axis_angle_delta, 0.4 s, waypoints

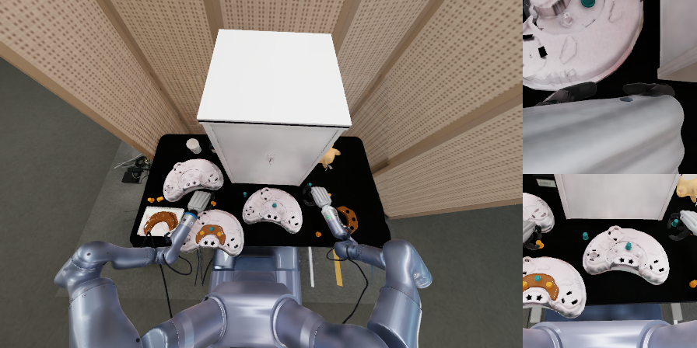R 422 -272 77, 6 57 -82, 100 3 9, 33, tips 5 100 112, -7 129 139, -14 88 86, -30 82 72, -47 87 67. L 387 223 69, 0 -34 -94, 100 -5 2, 16, tips -14 108 109, -3 124 138, 8 84 88, 24 83 75, 41 91 65. Camera 222 -24 901, 37 -1 -93, 0 -100 2

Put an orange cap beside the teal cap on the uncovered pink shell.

right position: 1.9 -12.4 -1.8; rotation: -0.53 0.16 -0.83 21.2; gripper: 3.9; index: 0.0 0.0 0.0
left position: -0.4 -16.7 1.5; rotation: -0.03 0.01 -1.00 20.3; gripper: 0.0; thumb: 0.0 0.0 0.0
